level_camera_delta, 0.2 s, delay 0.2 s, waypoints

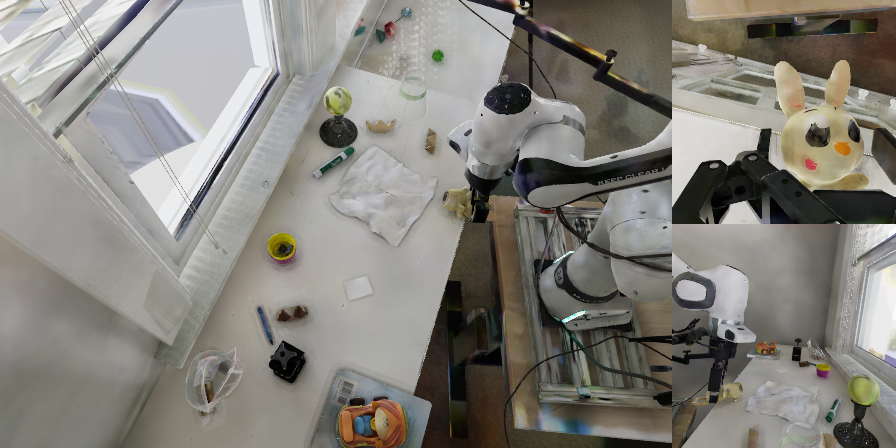R 307 896 503, 11 99 -1, -12 1 -99, 75. Camera 915, 0 89 45, 100 0 0

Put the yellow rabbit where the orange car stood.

R501504498499498501459
